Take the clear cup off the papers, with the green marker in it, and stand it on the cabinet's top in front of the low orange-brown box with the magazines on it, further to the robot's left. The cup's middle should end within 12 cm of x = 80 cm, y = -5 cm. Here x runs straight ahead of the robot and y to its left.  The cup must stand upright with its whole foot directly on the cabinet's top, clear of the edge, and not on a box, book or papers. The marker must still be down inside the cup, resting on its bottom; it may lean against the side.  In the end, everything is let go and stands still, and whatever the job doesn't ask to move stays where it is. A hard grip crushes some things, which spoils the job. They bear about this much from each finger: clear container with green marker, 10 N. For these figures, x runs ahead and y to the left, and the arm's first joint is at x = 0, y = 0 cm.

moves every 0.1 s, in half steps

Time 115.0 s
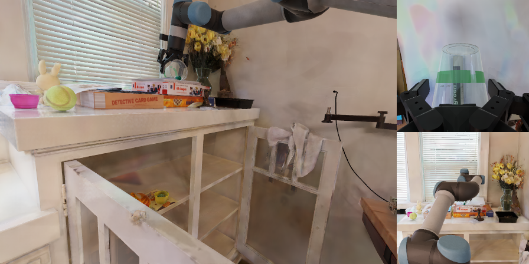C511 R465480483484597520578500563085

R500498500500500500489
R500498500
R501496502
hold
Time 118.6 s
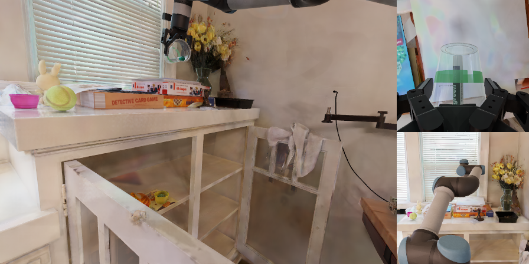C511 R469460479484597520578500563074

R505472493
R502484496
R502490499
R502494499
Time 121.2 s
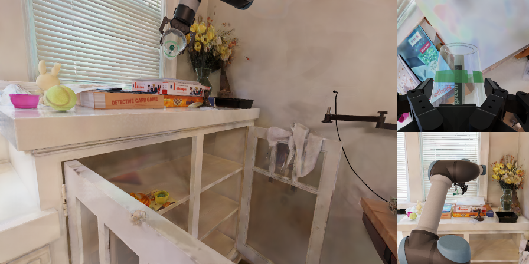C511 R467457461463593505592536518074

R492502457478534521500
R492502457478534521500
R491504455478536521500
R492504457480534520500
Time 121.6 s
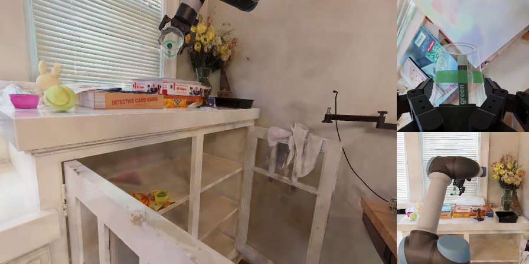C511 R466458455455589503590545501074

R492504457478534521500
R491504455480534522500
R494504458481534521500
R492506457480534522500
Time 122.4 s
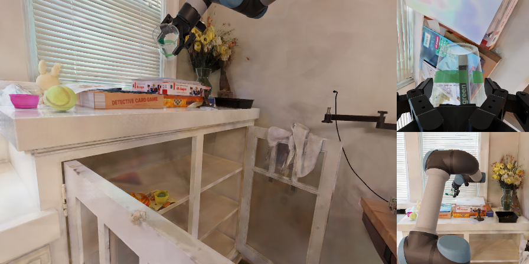C511 R464459445441581503576556468074

R491510458478532521500
R489510457478534521500
R488510455478534521500
R489510459480532520500
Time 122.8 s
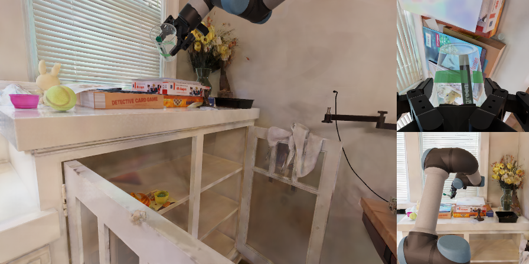C511 R463460440435576505565559452074

R488512458478534521500
R489514457478536524500
R489514459481532521500
R489516459480534522500
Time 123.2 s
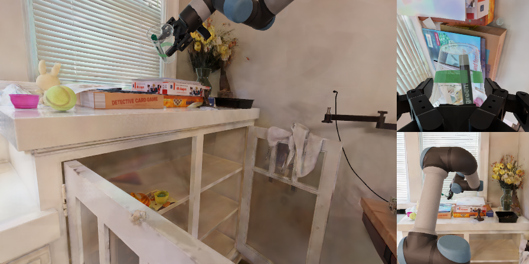C511 R462462436429570508552559439074

R489516459477536522500
R490516464480532520500
R490518461478534521500
R490520461477534522500
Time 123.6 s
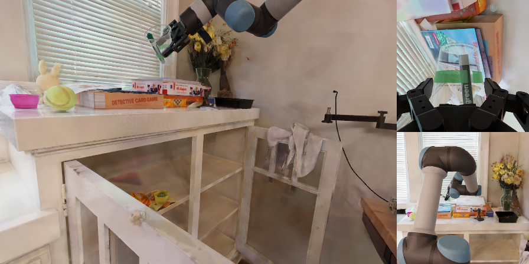C511 R461463432425565513537557427074

R492518465480532520500
R492522465478534521500
R492528465477536522500
R493530470480532520500
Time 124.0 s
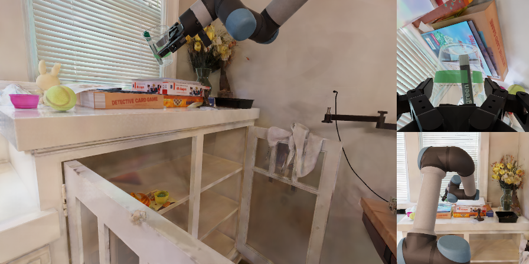C511 R461465428422559519521554418074

R491534468478534521500
R491538468477534522500
R492536472480532520500
R492540472478534521500
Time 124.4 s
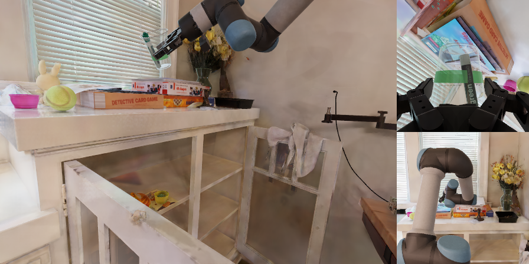C511 R460468424420554525505547412074

R492542472478534521500
R492540475479532518500
R492542475477532519500
R493546477477534519500
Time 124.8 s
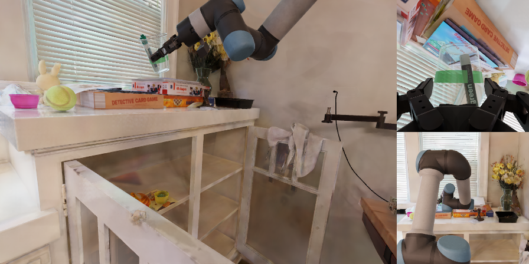C511 R459471422419550532489539409074

R493544480479532518500
R493548480478534521500
R494548481478534521500
R494548481480532520500
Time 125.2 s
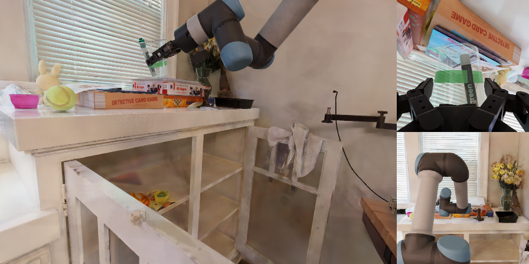C511 R459476419420546539473530409074

R496548483480530520500
R496548485480528517500
R497546487482526516500
R497544490483524514500
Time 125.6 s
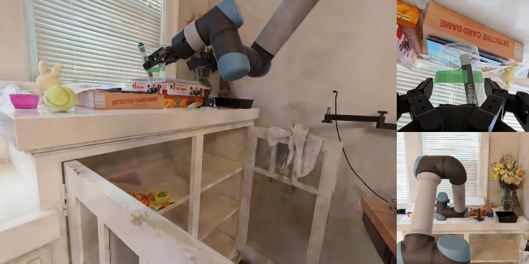C511 R458480418422543545460520411074

R498538491486520512500
R498534491488518510500
R498532494489516509500
R498532494491514508500
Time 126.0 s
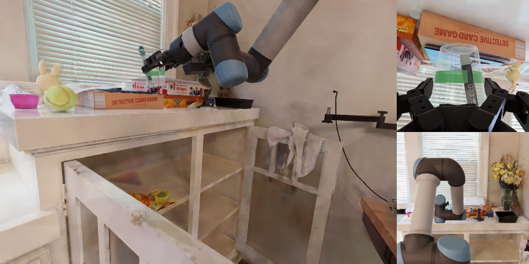C511 R458483417423542549452514413074

R498530494491512508500
R498528494492512506500
R496526495492510506500
R496524495494510505500
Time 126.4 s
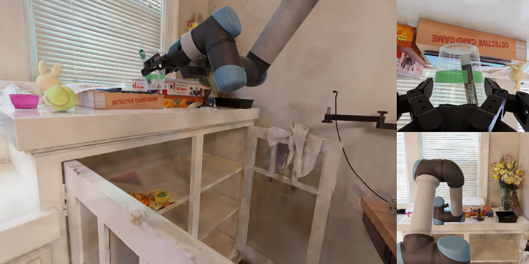C511 R458486417425541551447509416074

R496522495494510505500
R495520497494508505500
R496518498495508504500
R496516498495506504500
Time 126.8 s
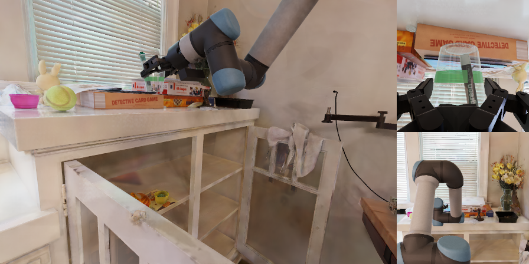C511 R458487417426541553444506417074

R496516498495506504500
R496516498497506503500
R497516497497506503500
R497516497497506503500
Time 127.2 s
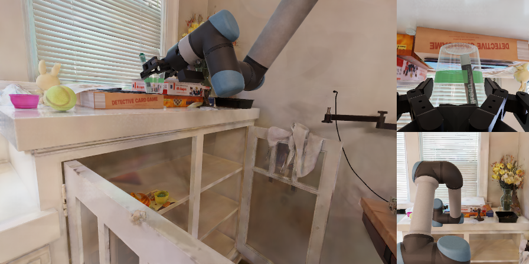C511 R458488417427541555442504419074

R497516497497504503500
R496516498495504504500
R496514498495504504500
R496514498495504504500
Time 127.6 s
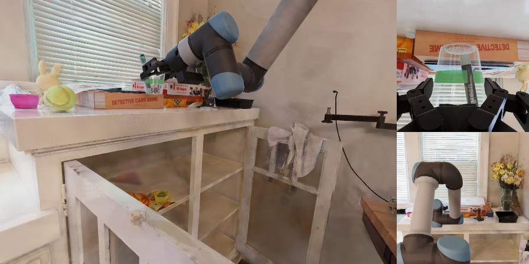C511 R458489416427540555440502420074

R496514498497506503500
R496514498
R496512498
R496510498
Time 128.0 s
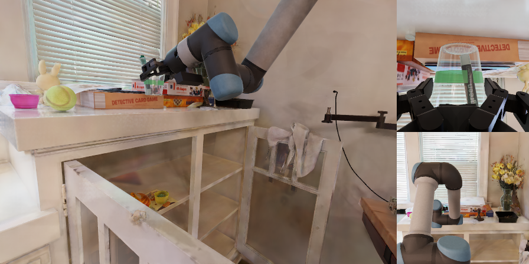C511 R458490416428540556439501421074

R496508498
R496508498
R497506497
R499504498
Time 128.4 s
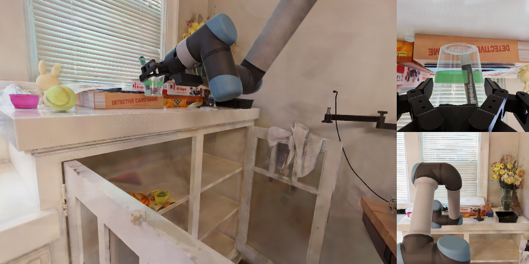C511 R458491416428540557438501421074

hold
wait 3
R500510500
R500520500
R500528500
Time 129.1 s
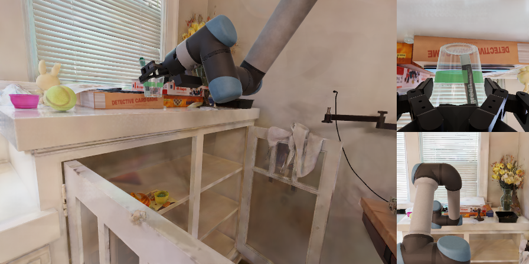C511 R458492416428540557438501421074

R500532500
R500532500
R500532500
R500530500
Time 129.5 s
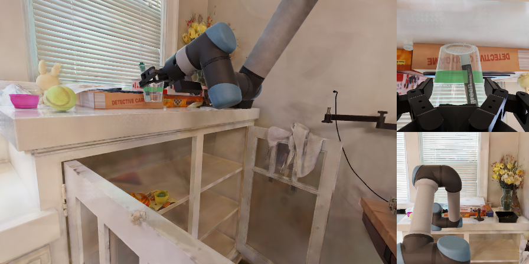C511 R458496416428540557438501421074

R500526500
R500524500
R500520500
R500518500
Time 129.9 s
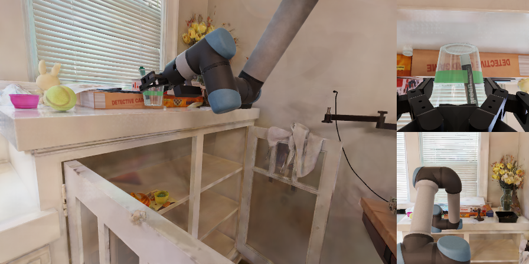C511 R458499416428540557438501421074

R501516502
R500516500
R500514500
R501512502
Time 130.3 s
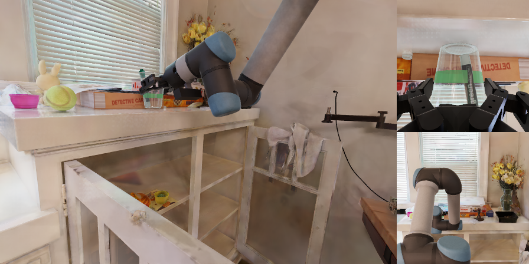C511 R458501416428540557438501421074

R500510503
R500510503
R498510501
R501508502
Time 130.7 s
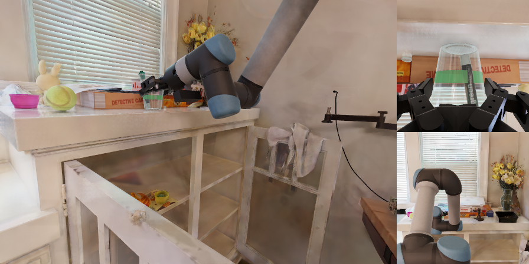C511 R458502416428540557438501421074

R501508502
R501508502
R501508502
R501508502
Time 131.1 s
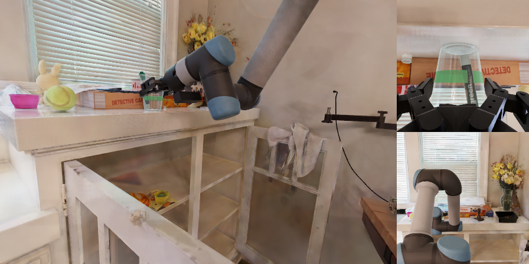C511 R458503416428540557438501421074

R501510502
R501510502
R501512502
R501510502
